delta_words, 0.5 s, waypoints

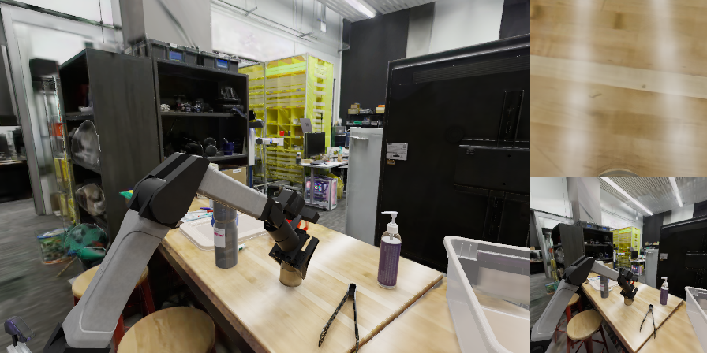R 82 418 694, 44 76 48, 71 3 -70, 63. Camera 446, 0 20 98, 100 0 0

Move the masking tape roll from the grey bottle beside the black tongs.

R left 3 up 15 near 10 tipnear 1 tipright 1 open 11
